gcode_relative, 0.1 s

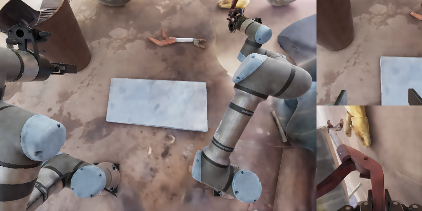R 937 -387 132, 86 26 -44, -49 16 -86, 19. L 371 373 419, 48 2 -88, 2 -100 -1, 88. Camera 67 27 920, 34 2 -94, 2 -100 -1

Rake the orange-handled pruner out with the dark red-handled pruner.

T1 G91 G1 X5.9 Y-1.9 Z0.3 A0.3 B0.2 C0.0 S0.0
